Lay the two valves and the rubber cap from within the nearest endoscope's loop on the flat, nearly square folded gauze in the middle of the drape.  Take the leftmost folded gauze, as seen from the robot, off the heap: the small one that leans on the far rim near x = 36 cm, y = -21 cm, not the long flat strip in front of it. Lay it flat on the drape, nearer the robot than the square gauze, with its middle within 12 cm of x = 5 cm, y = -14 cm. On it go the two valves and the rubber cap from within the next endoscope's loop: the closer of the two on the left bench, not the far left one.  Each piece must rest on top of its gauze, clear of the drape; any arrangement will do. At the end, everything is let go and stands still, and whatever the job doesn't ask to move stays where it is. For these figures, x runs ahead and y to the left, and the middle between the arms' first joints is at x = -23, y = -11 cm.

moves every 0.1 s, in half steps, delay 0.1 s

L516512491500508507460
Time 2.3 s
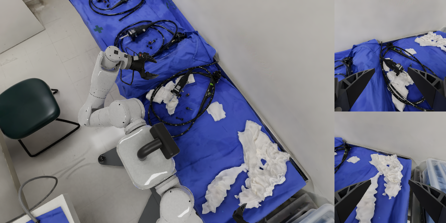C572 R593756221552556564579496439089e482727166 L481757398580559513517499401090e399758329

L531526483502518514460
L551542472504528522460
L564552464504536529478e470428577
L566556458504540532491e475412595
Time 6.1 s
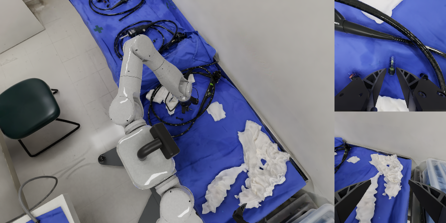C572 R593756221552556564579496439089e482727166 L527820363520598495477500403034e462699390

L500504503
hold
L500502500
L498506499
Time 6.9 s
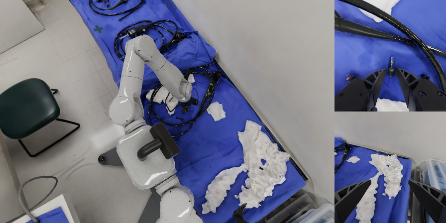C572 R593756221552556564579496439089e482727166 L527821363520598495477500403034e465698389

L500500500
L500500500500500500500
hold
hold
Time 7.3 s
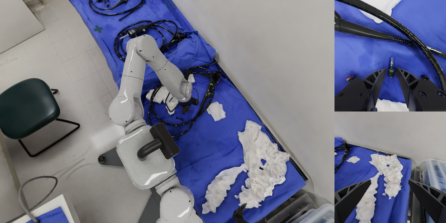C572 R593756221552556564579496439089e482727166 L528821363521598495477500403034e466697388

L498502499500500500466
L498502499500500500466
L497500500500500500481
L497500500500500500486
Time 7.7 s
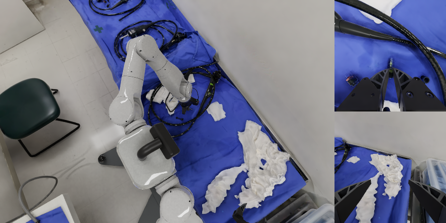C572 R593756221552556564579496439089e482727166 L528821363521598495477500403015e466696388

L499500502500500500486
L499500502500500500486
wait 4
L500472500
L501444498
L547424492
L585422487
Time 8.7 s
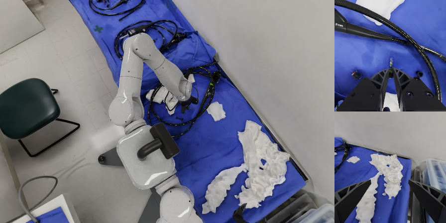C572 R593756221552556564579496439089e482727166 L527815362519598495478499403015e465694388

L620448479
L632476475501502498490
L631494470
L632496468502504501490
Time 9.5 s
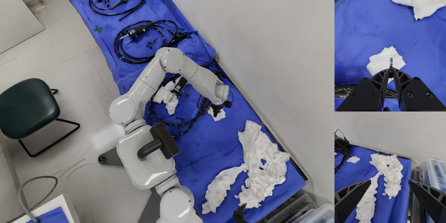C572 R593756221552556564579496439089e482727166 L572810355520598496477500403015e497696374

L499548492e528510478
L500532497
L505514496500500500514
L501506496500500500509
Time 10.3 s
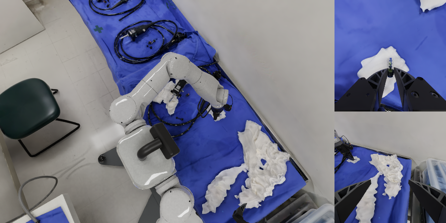C572 R593756221552556564579496439089e482727166 L573819354519598495477500403023e503700370

L502500497
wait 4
L500474500
L500450500
L487430518502496504511
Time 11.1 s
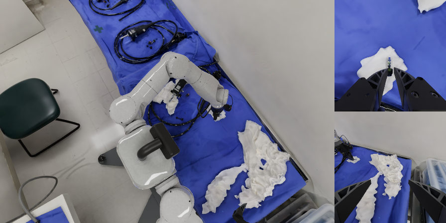C572 R593756221552556564579496439089e482727166 L572816353519598495477499403023e502698370

L467426533501492508511
L444452556502482518506e473448503
L422480570503474527500e483462500
L412492580504474529500
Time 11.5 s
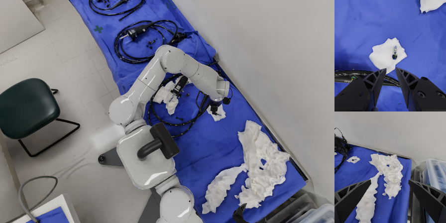C572 R593756221552556564579496439089e482727166 L562806360508600496487497401033e497689372

L412494580502474528500
L409496581502472528500
L408496579501472530500e499486494
L422500570502474528500e516492484
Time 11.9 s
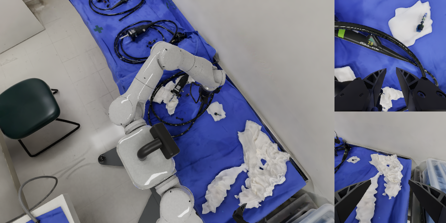C572 R593756221552556564579496439089e482727166 L543806375486599496507497400033e494687373

L438504561505476528500
L458524539502486514500
L469542530504498505500
L480530511e516512491
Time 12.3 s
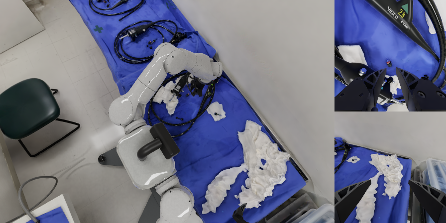C572 R593756221552556564579496439089e482727166 L532808386473596495520500402033e498688370

L493510503e515500486
L499498504
L503496502
hold
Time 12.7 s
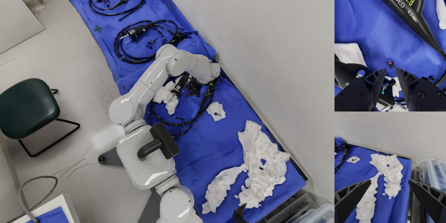C572 R593756221552556564579496439089e482727166 L530811387472596495520500402033e499689369

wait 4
L492516497
L485530494
L480534493
L483530496e523508482
L488526496e527506475
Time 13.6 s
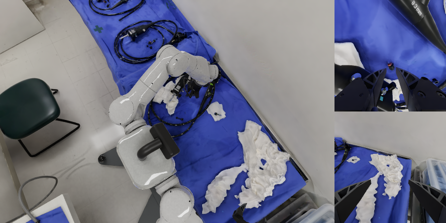C572 R593756221552556564579496439089e482727166 L528816386473596494520500402033e500691369

L488522499
L490520498
L491518499
L494512498500500500466e512506489
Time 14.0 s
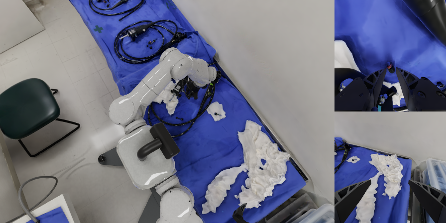C572 R593756221552556564579496439089e482727166 L527819386473596495520500402033e503692366

L497506500500500500466e512502486
L497502500500500503482
L498502499500500500485
L498502499500500500485
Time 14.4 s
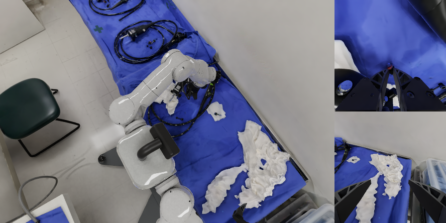C572 R593756221552556564579496439089e482727166 L527820386473596495520500402016e505693365

L496502499499500502485
hold
hold
hold
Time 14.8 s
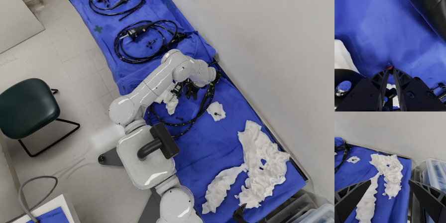C572 R593756221552556564579496439089e482727166 L526820386473596494520500402016e505692365

hold
L500474500
L500446500
L523422492502506497490
L543414481501512496490
L578444459499528494490e527470444
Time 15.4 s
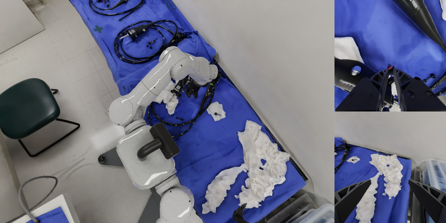C572 R593756221552556564579496439089e482727166 L527810384472596495518500402016e504686362

L600478448500542493490e547498433
L605496437502548494490
L607500431501546496490
L608502429499546494490
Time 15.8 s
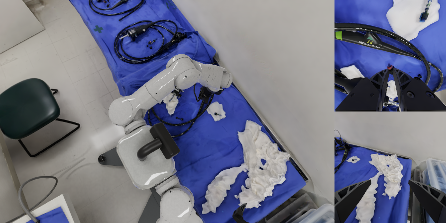C572 R593756221552556564579496439089e482727166 L547805374475597502489499401016e511685352

L604504431499546494490
L578526448500532497490e537552450
L556548461500520497490e532562461
L523558482500510500490
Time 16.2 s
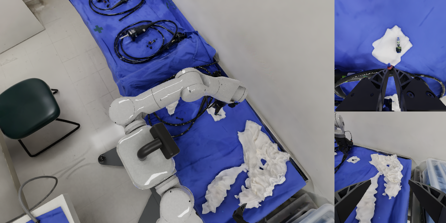C572 R593756221552556564579496439089e482727166 L566807362480598508463500407016e518693343

L504558491
L500544497
L500532497
L501516498500502500514
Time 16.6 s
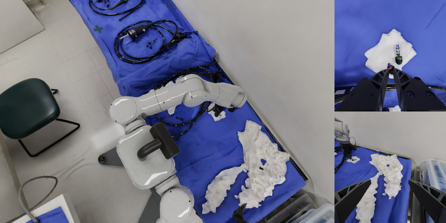C572 R593756221552556564579496439089e482727166 L567817360480598508461499408016e521702341

L501506498500502500509
L503498500501500498505
hold
hold
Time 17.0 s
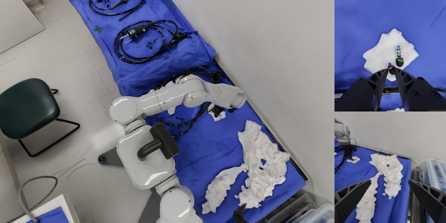C572 R593756221552556564579496439089e482727166 L567819360480598508460500408024e521704341

hold
hold
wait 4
L498472499
L498444499
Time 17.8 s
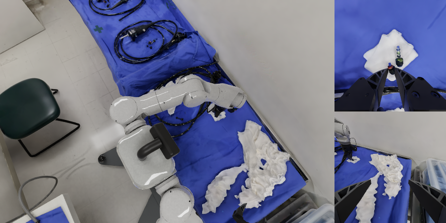C572 R593756221552556564579496439089e482727166 L567818360480598508460500408024e520702341

L480432498496508495510
L455434495493516493510
L420456488488528489505
L404478484485538482500
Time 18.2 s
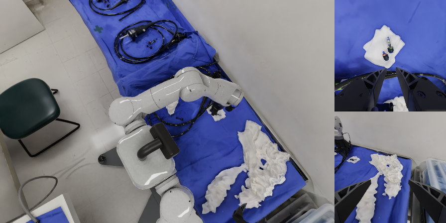C572 R593756221552556564579496439089e482727166 L561807358486599505451498413033e515686343

L384490477483538483500
L382490476483538483500e416432563
L380492479483538483500e412450570
L385494473478538482500
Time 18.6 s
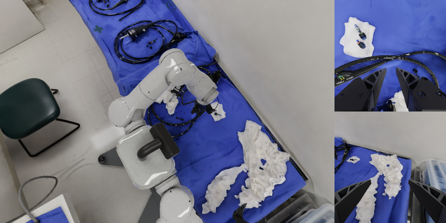C572 R593756221552556564579496439089e482727166 L539806354500600496426497433033e501670351

L402498480482536485500
L423504485483534486500
L444524490491518491500e471514541
L453542494e492532539
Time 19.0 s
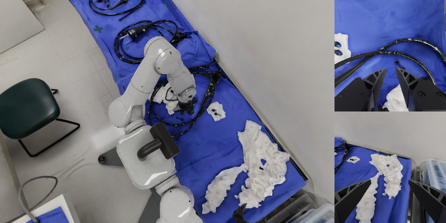C572 R593756221552556564579496439089e482727166 L521806350509598483411500455033e490666360

L471532492
L483514496
L496502499
L497502500
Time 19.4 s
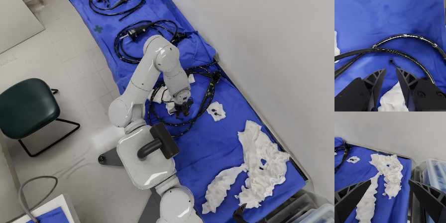C572 R593756221552556564579496439089e482727166 L517811349509598482411500455033e490669364

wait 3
L503518492
L510534482
L508542479
L504542483
L501532488
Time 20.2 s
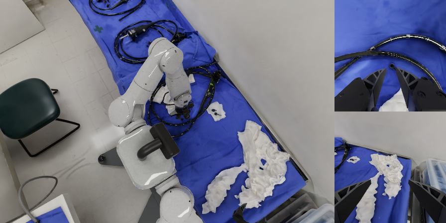C572 R593756221552556564579496439089e482727166 L518817346509598482411500455033e493674365

L500520493e505522513
L500510497500500500466e498512510
L501504498498500499466
L501500498498500499481
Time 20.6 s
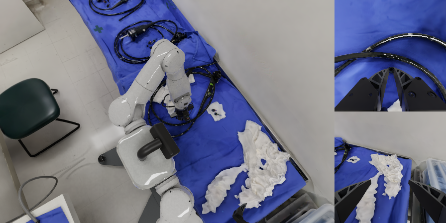C572 R593756221552556564579496439089e482727166 L518821345509598482411500455017e495678367

L501500498500500500486
L500500500499500502486
L500500500500500500486
hold
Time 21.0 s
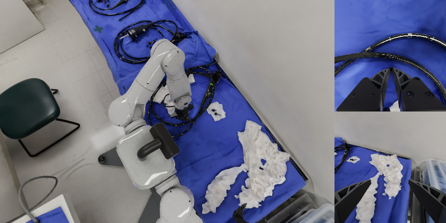C572 R593756221552556564579496439089e482727166 L519821345509598482411500455015e495679367

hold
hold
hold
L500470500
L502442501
